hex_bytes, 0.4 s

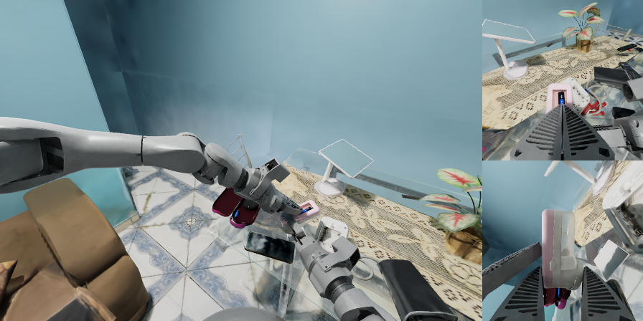R 166 506 456, -23 22 95, 42 90 -10, 74. L 187 447 460, 76 62 17, 22 0 -98, 0. Base. Camera 604, 0 50 87, 100 -1 0

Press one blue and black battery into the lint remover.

8057EB7FF80B7FE7FFAB086F7F18437F87F5804FFF800800800
